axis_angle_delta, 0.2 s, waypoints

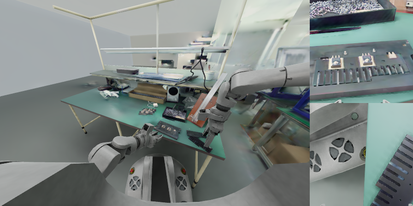R 126 -297 101, 0 6 -100, 94 -35 -3, 73. L 196 -3 67, 66 -52 -54, -61 -79 0, 35. Base. Camera -239 24 582, 87 0 -50, 0 -100 0

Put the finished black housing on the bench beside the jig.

right position: 0.0 0.0 0.0; rotation: 0.43 -0.14 0.89 0.1; gripper: 7.3
left position: 0.0 0.0 0.0; rotation: 0.17 0.90 0.39 0.1; gripper: 3.6
base: 0.9 -0.4 0.9
